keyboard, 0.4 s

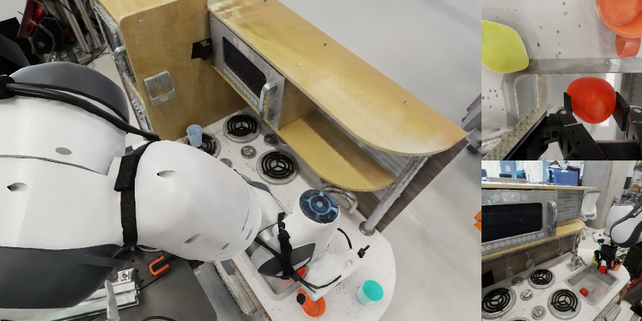R 141 822 257, 3 100 -1, -83 2 -55, 44. Camera 912, 0 81 59, 100 0 0

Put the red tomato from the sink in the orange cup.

> x40
